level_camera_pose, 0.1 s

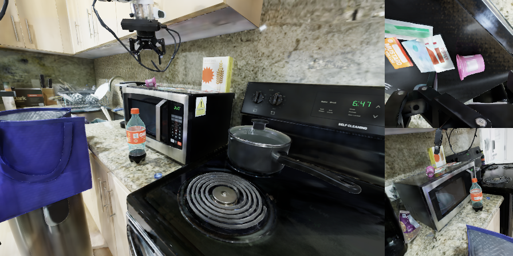R -196 -69 762, 1 92 40, -100 1 -1, 88. Camera 329, 1 29 96, 100 -5 0
R451483440501592540400501499088

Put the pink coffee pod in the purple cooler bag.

R452484445498591541400500496088
